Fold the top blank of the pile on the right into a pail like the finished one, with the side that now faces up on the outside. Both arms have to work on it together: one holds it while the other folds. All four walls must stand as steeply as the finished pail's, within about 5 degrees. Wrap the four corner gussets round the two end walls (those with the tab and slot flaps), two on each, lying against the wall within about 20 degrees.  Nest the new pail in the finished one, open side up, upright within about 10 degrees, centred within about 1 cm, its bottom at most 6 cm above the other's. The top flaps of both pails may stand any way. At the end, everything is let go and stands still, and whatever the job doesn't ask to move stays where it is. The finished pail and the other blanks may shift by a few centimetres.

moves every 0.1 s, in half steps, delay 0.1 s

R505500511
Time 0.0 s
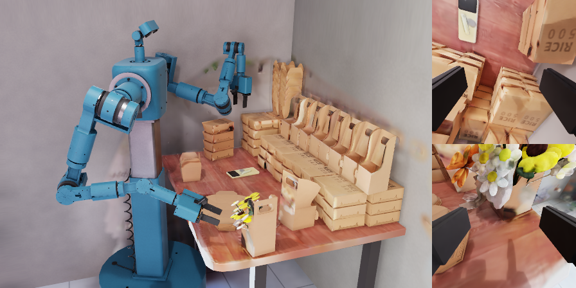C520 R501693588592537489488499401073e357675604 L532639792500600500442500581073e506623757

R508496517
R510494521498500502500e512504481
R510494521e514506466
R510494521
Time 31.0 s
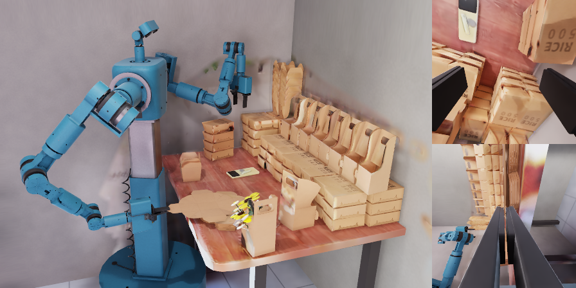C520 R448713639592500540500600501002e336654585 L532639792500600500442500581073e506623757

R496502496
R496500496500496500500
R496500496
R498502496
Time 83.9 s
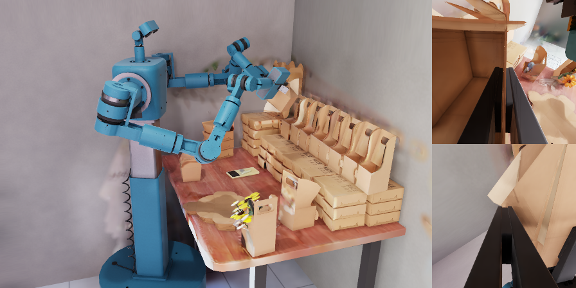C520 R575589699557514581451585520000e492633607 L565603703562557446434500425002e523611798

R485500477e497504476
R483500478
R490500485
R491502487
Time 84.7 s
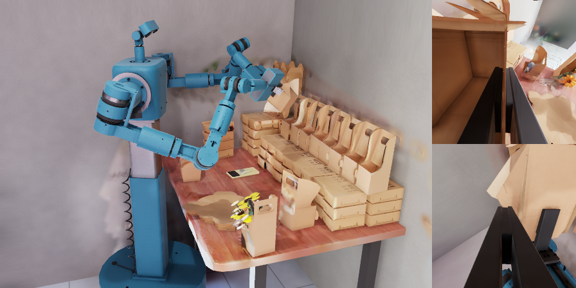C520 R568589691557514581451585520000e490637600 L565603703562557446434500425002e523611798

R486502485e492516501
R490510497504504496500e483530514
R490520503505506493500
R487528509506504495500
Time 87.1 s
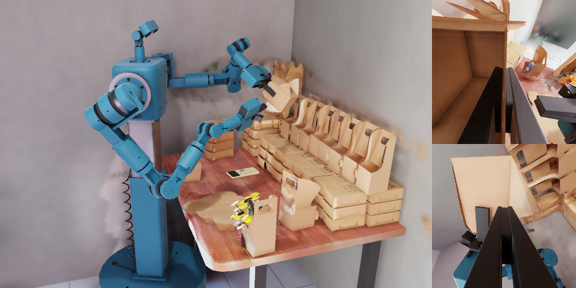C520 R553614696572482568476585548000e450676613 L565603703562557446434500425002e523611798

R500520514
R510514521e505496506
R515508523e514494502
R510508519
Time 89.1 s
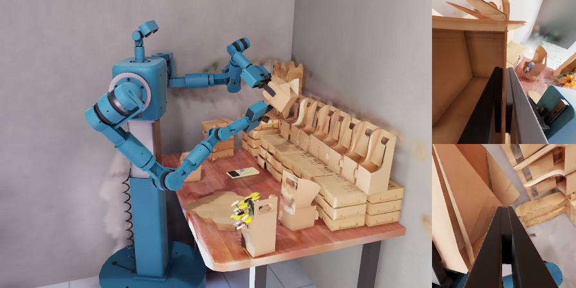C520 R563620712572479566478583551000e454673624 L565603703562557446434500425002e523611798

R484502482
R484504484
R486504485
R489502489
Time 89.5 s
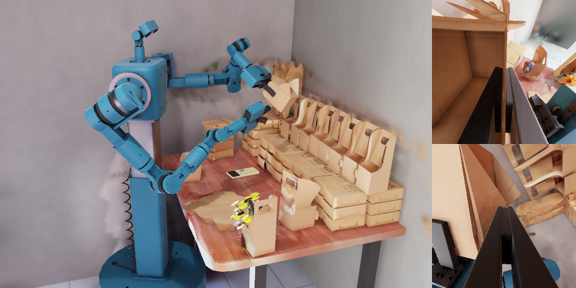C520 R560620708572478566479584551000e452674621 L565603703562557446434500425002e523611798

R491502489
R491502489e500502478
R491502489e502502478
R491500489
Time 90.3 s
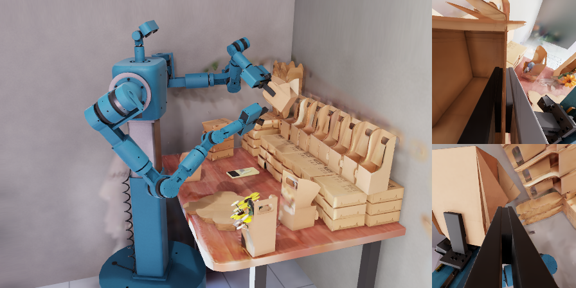C520 R556620704572478566479583551000e450676615 L565603703562557446434500425002e523611798

R495500494
R495500494
R495500494
R498502496e504498485
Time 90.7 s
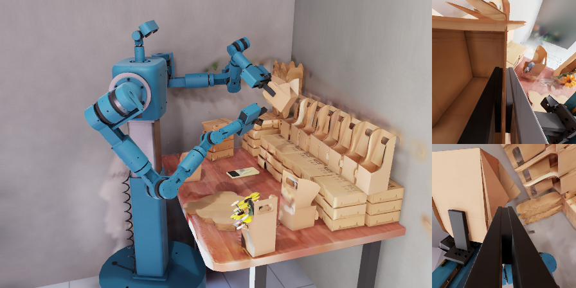C520 R555620703572478566479584551000e449677614 L565603703562557446434500425002e523611798

R498502496e504498485
R498502496
R498500496
R496500496
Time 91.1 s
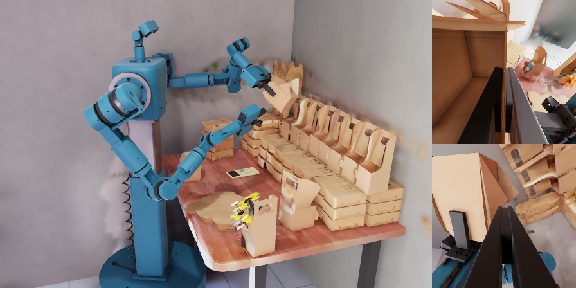C520 R554621702572479566478583551000e449677612 L565603703562557446434500425002e523611798

R496500496
R498502496
R498500496
R498500496
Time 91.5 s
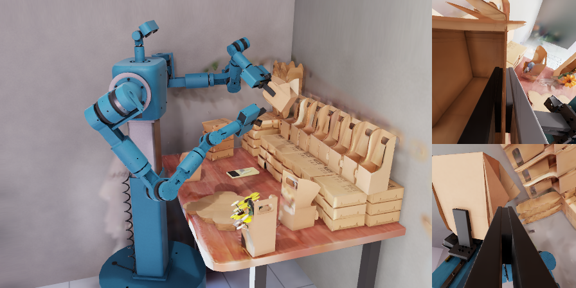C520 R554620702572479566478583551000e449677611 L565603703562557446434500425002e523611798

R498500496
R498500496
hold
hold
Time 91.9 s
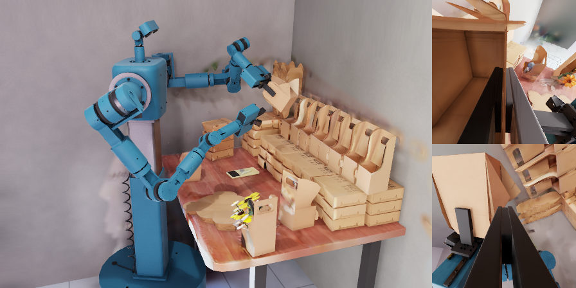C520 R553620701572478566478583551000e449677610 L565603703562557446434500425002e523611798

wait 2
R506492501498500502500
R515482504
R517476504498500500500
R517478504
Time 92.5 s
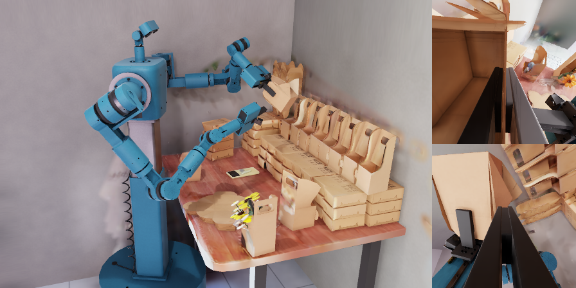C520 R555618701572480566477584550000e452675610 L565603703562557446434500425002e523611798

R515476504498500502500
R515478504
R508486501
R502494500e511494491
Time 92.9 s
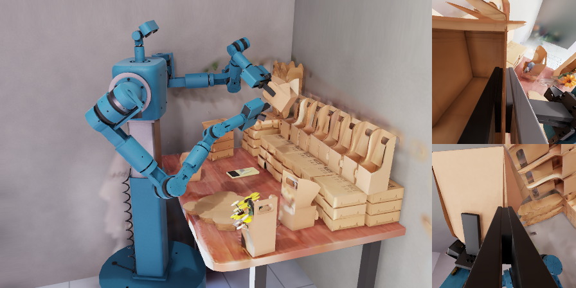C520 R558614701573482566476584549000e458672609 L565603703562557446434500425002e523611798

Re507496491
hold
hold
hold
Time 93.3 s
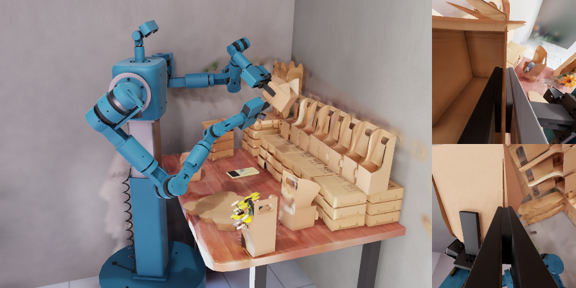C520 R558614702573482566476584549000e459671609 L565603703562557446434500425002e523611798

hold
hold
R502498502
R506498503
R506498503
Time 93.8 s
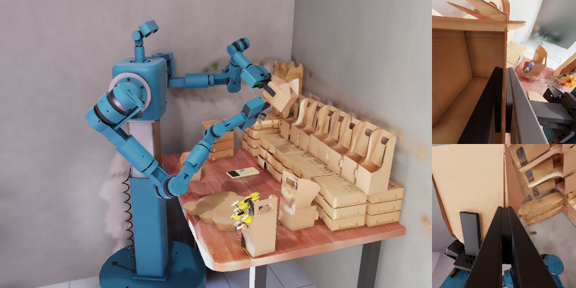C520 R558614702573482566476584549000e459671609 L565603703562557446434500425002e523611798

R504498502
R504500502
R504500504
R504498504e511492493
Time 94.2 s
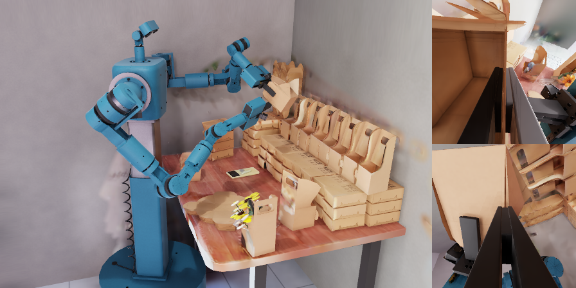C520 R560614702573483566476584548000e460670608 L565603703562557446434500425002e523611798

R504498502e513492491
hold
R500502502
R500502504
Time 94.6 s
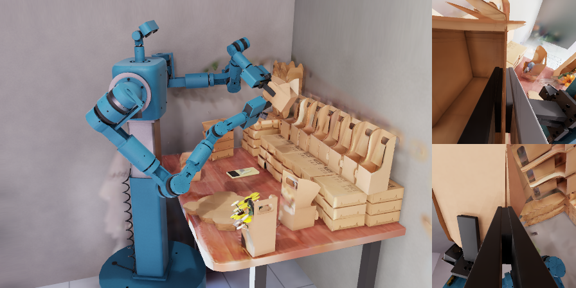C520 R560613704573482566476584549000e461669608 L565603703562557446434500425002e523611798

R502502504
R502502504
R500502504
R500502504
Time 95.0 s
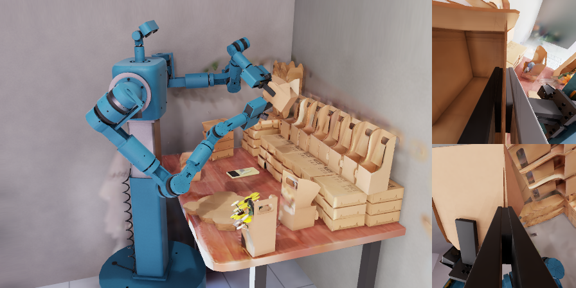C520 R561614704573483566476584548000e461669608 L565603703562557446434500425002e523611798

R502504504
R502502504e507496493
R500502502e507494491
hold
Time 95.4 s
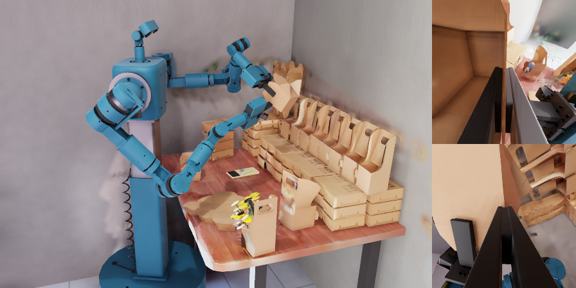C520 R561614705573482566476584549000e462669609 L565603703562557446434500425002e523611798

hold
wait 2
R494510501
R488520501
R488518503
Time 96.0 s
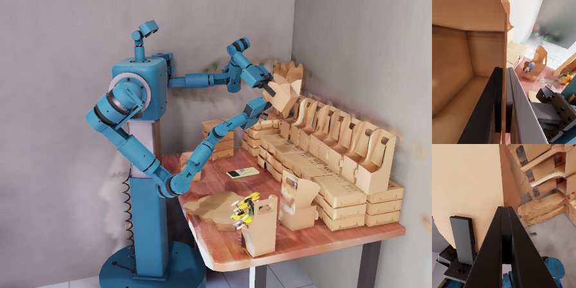C520 R560615705573482566476584549000e461670609 L565603703562557446434500425002e523611799

R499514506
R505516510500502498500
R507516511502504498500
R505510510
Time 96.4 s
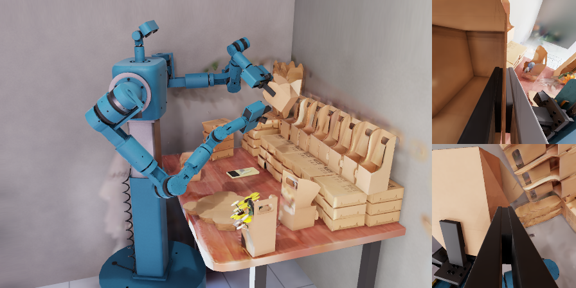C520 R560619706573481565478584549000e458672611 L565603703562557446434500425002e523611799

R505506508502502498500
R507506509
R507508511e497500512
R507506509
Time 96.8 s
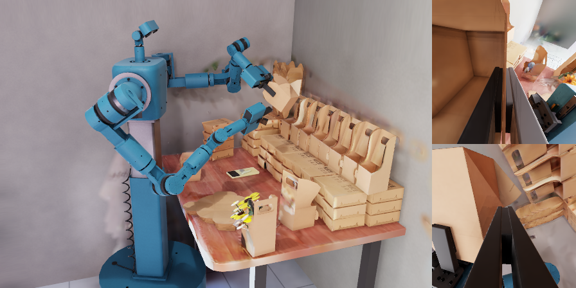C520 R562621708574480564479584550000e455673616 L565603703562557446434500425002e523611799

R504504504
R509494507
R517488510
R513490507
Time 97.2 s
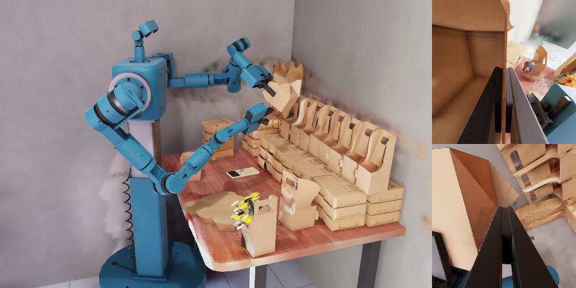C520 R563622709574480564479584550000e456672618 L565603703562557446434500425002e523611799

R508492503
R508490503
R506490503
R506492503
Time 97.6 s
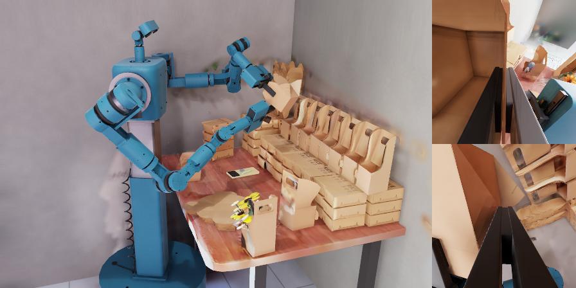C520 R565619710574480564479584550000e458671618 L565603703562557446434500425002e523611799

R504496502
hold
hold
hold
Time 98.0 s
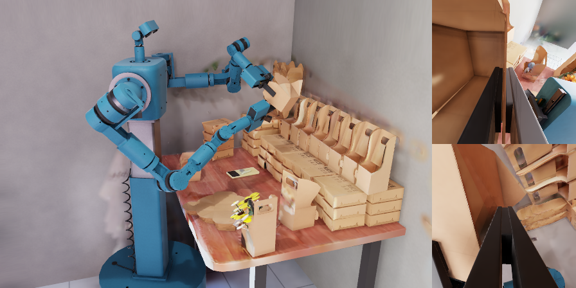C520 R566619711574480564479584550000e459670619 L566603703562557446434500425002e523611799

R489506495e484510502
R483514490e475516497
R483514492
R485508488
R482504482
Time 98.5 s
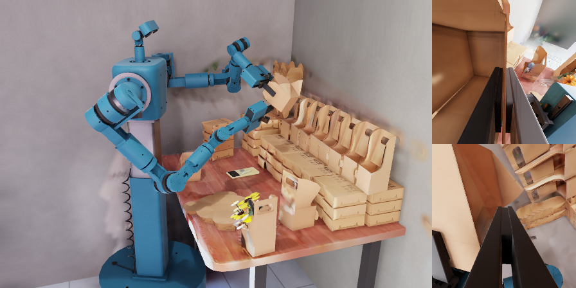C520 R563620710574479564479584551000e456672618 L565603703562557446434500425002e523611799

R482502480
R482502480
R482502480
R484502482
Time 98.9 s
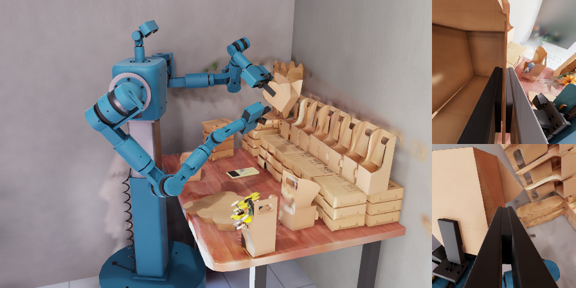C520 R559620705574479564480584551000e454674614 L565603703562557446434500425002e523611799

R488500481
R489500477
R489500475502500502500e503498457
R489500475e505496455
